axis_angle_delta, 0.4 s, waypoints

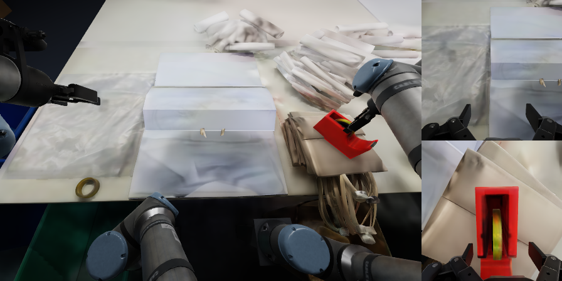R 400 -588 232, 0 0 -100, 60 -80 0, 88. L 375 331 423, 49 -2 -87, -2 -100 1, 87. Camera 74 -7 751, 47 -2 -88, -3 -100 1

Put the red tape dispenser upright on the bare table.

right position: 0.1 0.2 -3.4; rotation: 0.97 -0.09 -0.23 0.1; gripper: 8.4
